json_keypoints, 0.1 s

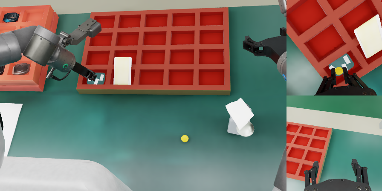R 470 -334 224, 80 21 -57, 25 -97 1, 72. L 466 138 41, 23 -13 -97, -49 -87 0, 17. Camera 19 -203 874, 41 19 -89, 9 -98 -16
{"right": {"points": [374.6, -359.1, 292.2, 458.6, -289.8, 223.8, 482.1, -379.1, 224.5]}, "left": {"points": [438.7, 153.5, 157.0, 457.1, 122.3, 41.2, 475.0, 154.5, 41.2]}}

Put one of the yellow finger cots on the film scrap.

{"left": {"points": [437.9, 153.4, 153.1, 457.0, 123.7, 37.2, 473.3, 153.1, 37.2]}}
